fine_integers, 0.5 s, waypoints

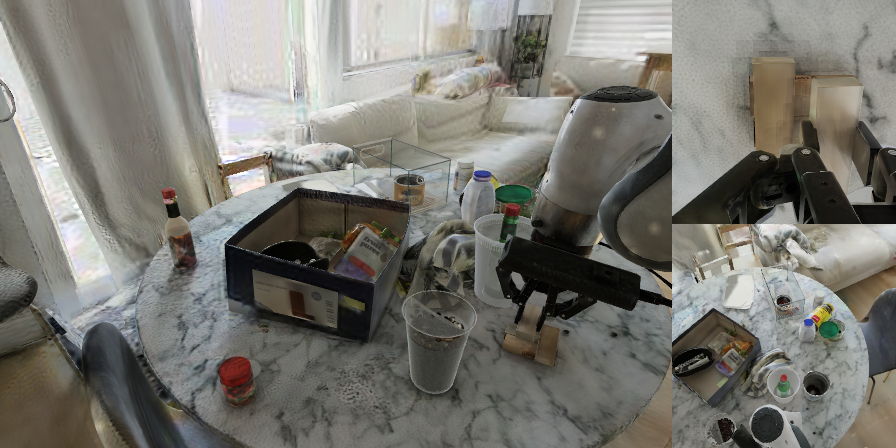R 346 -13 57, 12 -3 -99, 93 36 11, 26. Camera 120 519 491, 71 -53 -46, -62 -79 -3
34559,-1257,5674,17055,24951,706,2606

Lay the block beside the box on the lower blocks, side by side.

35410,-530,3993,16840,24894,944,29
